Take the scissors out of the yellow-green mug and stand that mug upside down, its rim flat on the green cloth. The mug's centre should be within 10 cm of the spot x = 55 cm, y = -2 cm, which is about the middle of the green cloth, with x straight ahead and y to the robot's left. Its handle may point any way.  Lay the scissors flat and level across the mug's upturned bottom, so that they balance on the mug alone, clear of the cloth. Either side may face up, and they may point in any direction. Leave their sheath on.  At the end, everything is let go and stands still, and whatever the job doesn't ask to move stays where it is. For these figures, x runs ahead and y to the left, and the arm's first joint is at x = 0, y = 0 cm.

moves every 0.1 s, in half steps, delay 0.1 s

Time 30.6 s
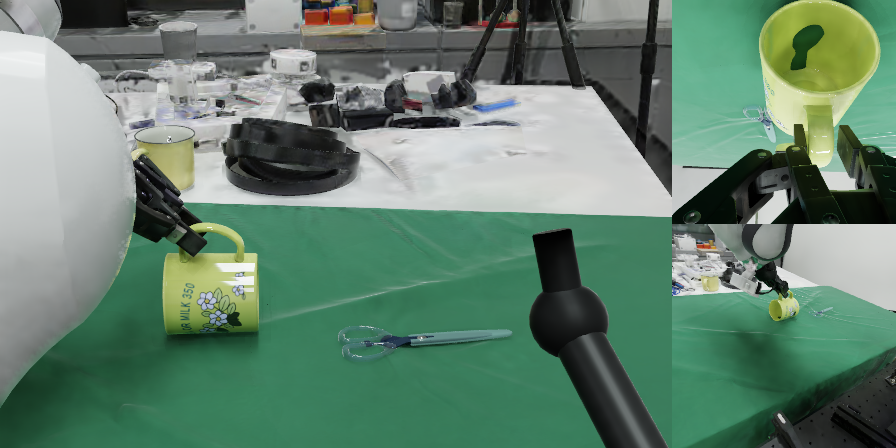C523 R467588447570571506491500600029e440459358

R501500494
R502498496499502511500
R503496498499502521500
R505492496497502535500
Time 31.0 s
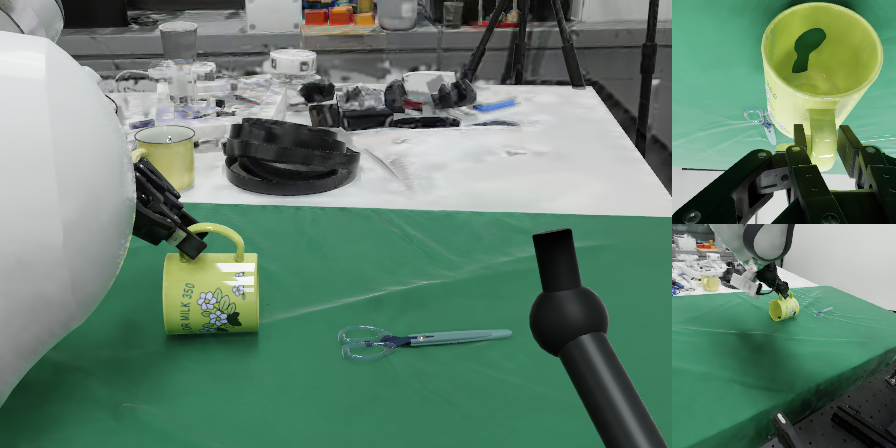C523 R467588447569572506490500600029e441459358

R504486495496502544500
R501486492495502549500
R500486490495502552500
R496492488495502552500
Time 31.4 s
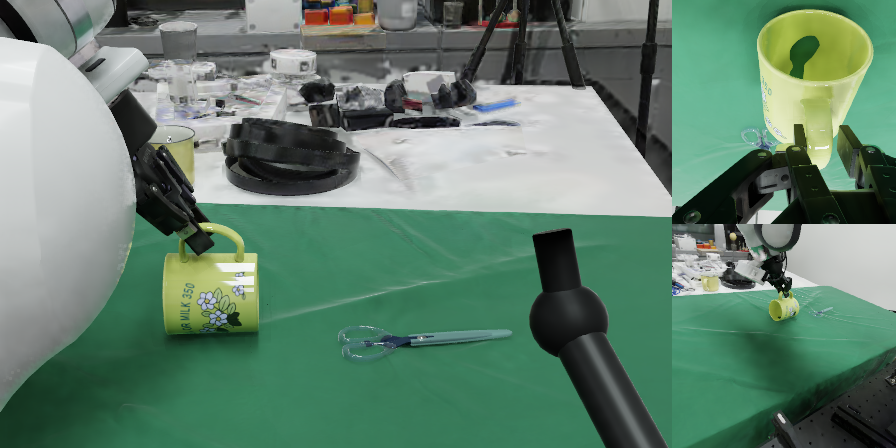C523 R468588448552585505491500600029e447455355

R494496489495502552500
R494500489495500552500
R494500492495500552500
R494500492495500552500
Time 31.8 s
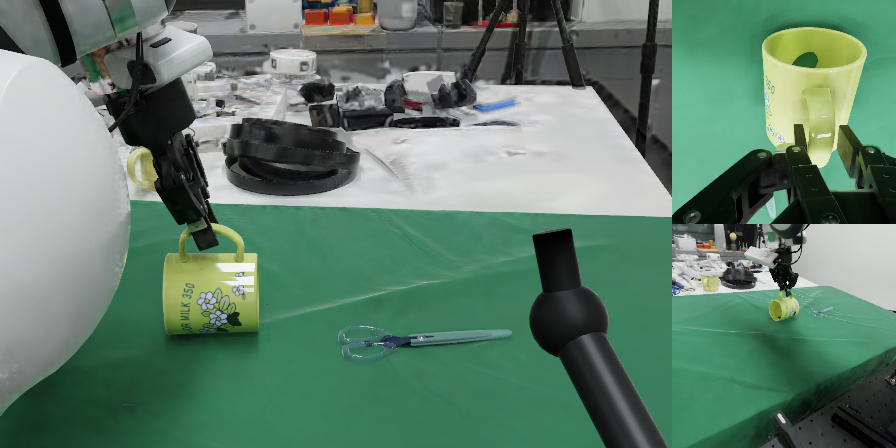C523 R469587447527596502491500600029e454453351

R494500495495500552500
R492500496495500552500
R493500498495500552500
R491498502493500553500
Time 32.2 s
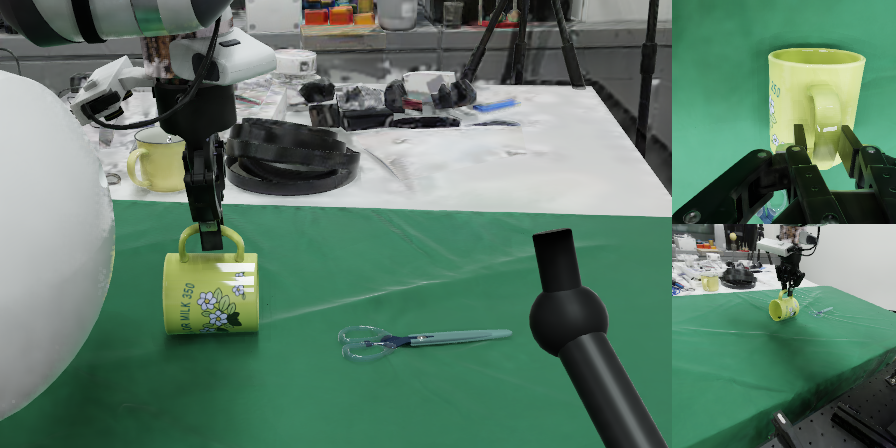C523 R470587446501600501491499600029e461452350

R490500503492500555500
R487500510491500557500
R487504515491500557500
R486508518492500559500
